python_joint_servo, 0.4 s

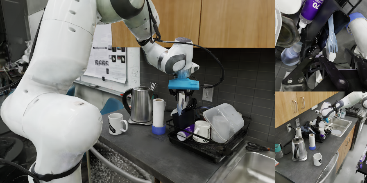R joints 17 21 -7 -108 26 151 -43, 706 146 233, 35 23 -91, -55 83 0, 45. Camera -99 -395 520, 65 72 -25, 74 -67 -1
arm.servo_j([0.299, 0.369, -0.126, -1.891, 0.450, 2.631, -0.756])
arm.gripper.move(0.045)

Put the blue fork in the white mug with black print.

arm.servo_j([0.262, 0.447, -0.084, -1.833, 0.481, 2.641, -0.811])
arm.gripper.move(0.052)
